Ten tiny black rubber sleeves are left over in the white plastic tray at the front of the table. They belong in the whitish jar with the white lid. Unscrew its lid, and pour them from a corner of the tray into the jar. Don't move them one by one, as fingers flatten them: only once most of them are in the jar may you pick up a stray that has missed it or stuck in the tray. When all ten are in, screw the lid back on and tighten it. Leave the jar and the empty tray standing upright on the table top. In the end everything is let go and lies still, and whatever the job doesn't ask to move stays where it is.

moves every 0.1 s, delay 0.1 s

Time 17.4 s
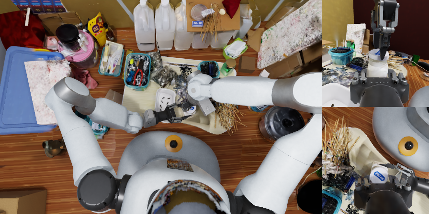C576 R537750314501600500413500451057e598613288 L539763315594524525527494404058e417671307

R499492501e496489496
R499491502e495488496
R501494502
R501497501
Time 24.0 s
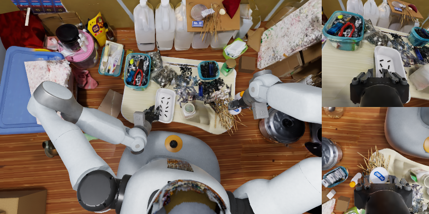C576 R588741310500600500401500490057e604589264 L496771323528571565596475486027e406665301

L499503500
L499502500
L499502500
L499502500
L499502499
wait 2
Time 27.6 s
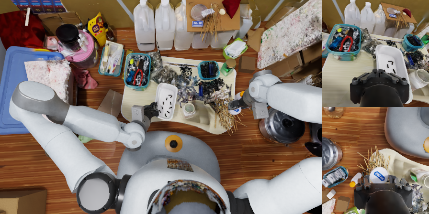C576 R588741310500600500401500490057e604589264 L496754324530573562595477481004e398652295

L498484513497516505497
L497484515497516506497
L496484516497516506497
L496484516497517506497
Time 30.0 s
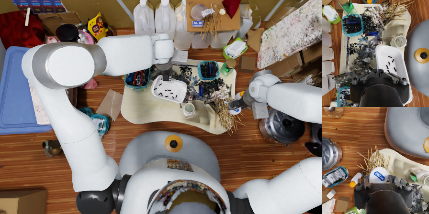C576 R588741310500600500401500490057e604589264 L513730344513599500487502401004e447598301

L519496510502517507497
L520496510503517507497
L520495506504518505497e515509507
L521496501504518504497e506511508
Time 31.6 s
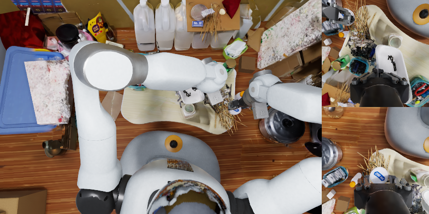C576 R588741310500600500401500490057e604589264 L545723336507596529407517466004e465600303

L508498483504515493497
L504497482504515490497
L498497483504515489497e457510504
L496497483504515489497e454514504
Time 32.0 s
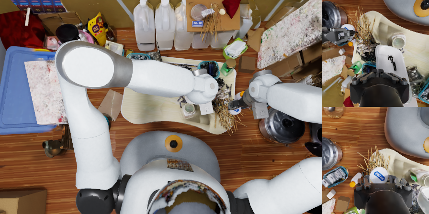C576 R588741310500600500401500490057e604589264 L549721331525591533405530490004e455602305

L497499481502514488497
L497499483502514488497
L492501488500514488497
L490502490498514488497
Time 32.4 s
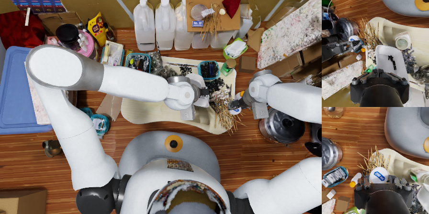C576 R588741310500600500401500490057e604589264 L550718325548582530412547512004e437607305

L488503495497512489497
L489504497497510490497
L491504499498507492497
L492503501498506493497
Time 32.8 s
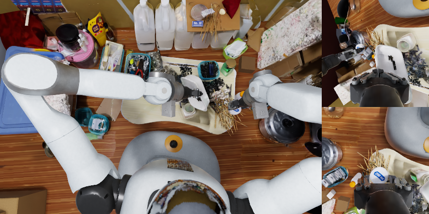C576 R588741310500600500401500490057e604589264 L547718322565574517425560525004e421613302

L493502500498507492497
L492503502498506493497
L493504502498505495497
L495502503498504495497
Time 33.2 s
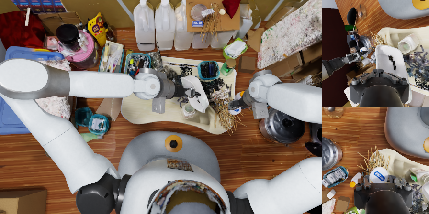C576 R588741310500600500401500490057e604589264 L545718321574567508434569532004e414618300

L496502503499502497497
L497503503
L499502501
L499502501
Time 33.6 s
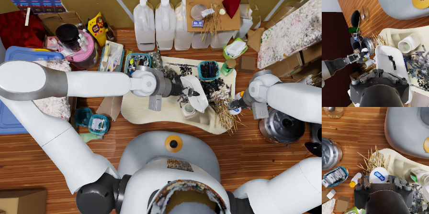C576 R588741310500600500401500490057e604589264 L544718322576564505438571533004e411620300

L499502501
L499501501
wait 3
L496503494507500499497
L491506487514501498497
L493508476513504498497
L497508476512505498497
L497504483509504497497
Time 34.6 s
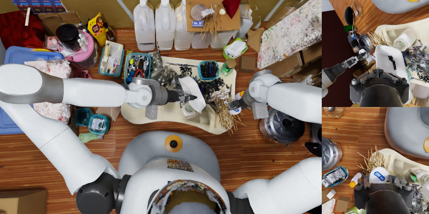C576 R588741310500600500401500490057e604589264 L541720318578560515441565547004e408622298

L495503486505503496497
L494501492504503495497
L493502492503503494497
L493502494503503494497
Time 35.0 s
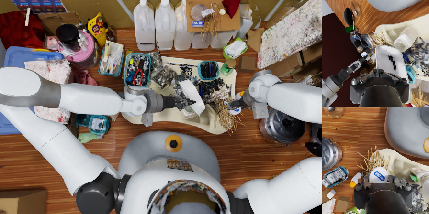C576 R588741310500600500401500490057e604589264 L539721314583553516448564556004e405625296

L493503494503503494497
L493502496504503494497
L492503497503502494497
L492503497503502494497
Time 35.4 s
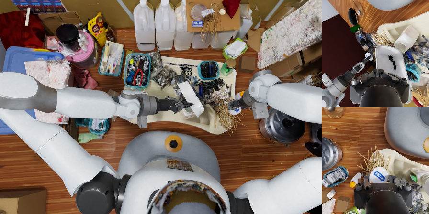C576 R588741310500600500401500490057e604589264 L537721312588545514457565563004e400629294

L492503497503503494497
L492503498503503494497
L491504499503502494497
L490505498504502493497
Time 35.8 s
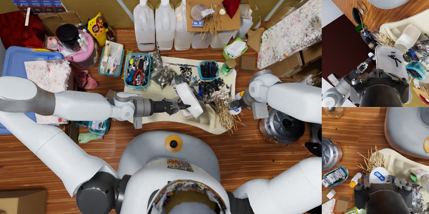C576 R588741310500600500401500490057e604589264 L534722310593536511467566568004e397634293

L488506497505502491497
L486508496505503489497
L485510496505503488497
L485511498506502488497e493532496
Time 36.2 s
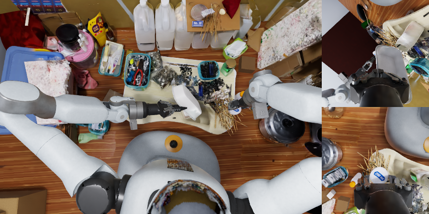C576 R588741310500600500401500490057e604589264 L530723308598520509480564574004e395641291

L487511499505502490497e493531495
L489508501504502491497
L494504502502501495497
L496505502502500496497
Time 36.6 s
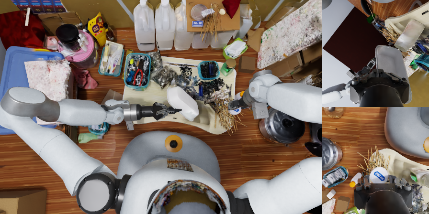C576 R588741310500600500401500490057e604589264 L525726307600506506492562578004e393651291

L497502500502501495497
L496505500502501495497
L496504501502501495497e501514500
L496504501502501495497e501515499
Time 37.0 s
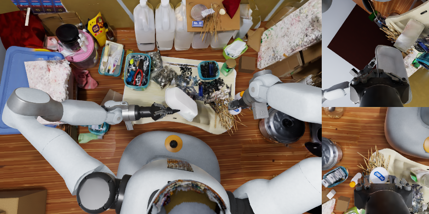C576 R588741310500600500401500490057e604589264 L523727306600499504497560580004e394656291

L495503501503501495497
L497503502502500497497
L500501502
L501499501
